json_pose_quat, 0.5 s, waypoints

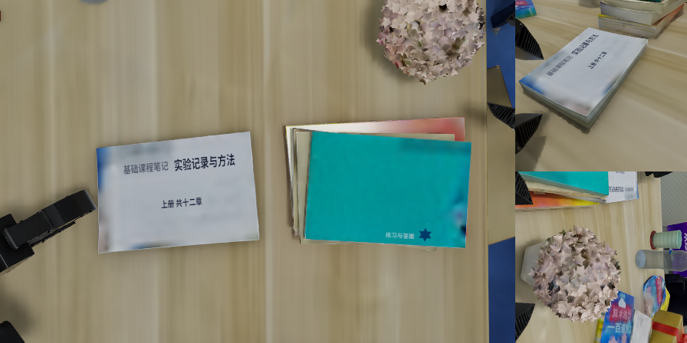R 519 -203 115, 19 83 -53, 98 -21 3, 94. L 345 289 63, 35 -61 -71, -36 61 -70, 59. Camera 413 51 1016, -2 1 -100, 0 -100 -1
{"right": {"position": [0.519, -0.203, 0.115], "rotation": [0.296, -0.676, -0.554, -0.384], "gripper": 0.094}, "left": {"position": [0.345, 0.289, 0.063], "rotation": [0.097, -0.242, 0.893, -0.367], "gripper": 0.059}}

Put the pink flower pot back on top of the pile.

{"right": {"position": [0.532, -0.203, 0.043], "rotation": [0.330, -0.672, -0.468, -0.469]}, "left": {"position": [0.328, 0.319, 0.117], "rotation": [0.099, -0.239, 0.894, -0.365], "gripper": 0.060}}
